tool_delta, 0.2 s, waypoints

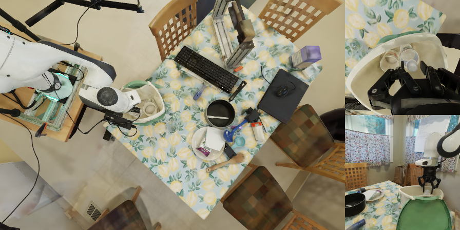R -234 885 167, -1 100 6, -94 -3 33, 44. Camera 1086, 0 99 15, 100 0 0

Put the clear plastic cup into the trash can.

R498499477500500500502
